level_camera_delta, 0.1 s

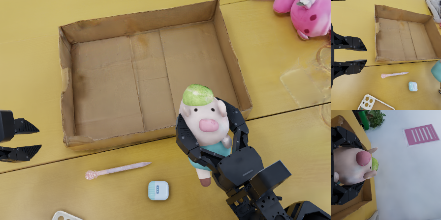R 63 579 280, -49 0 87, 86 14 48, 83. L -282 627 230, 27 88 38, 18 34 -92, 27. Camera 761, 0 90 43, 100 0 0

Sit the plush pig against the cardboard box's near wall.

R489508488503499501490 L500500500500500500501
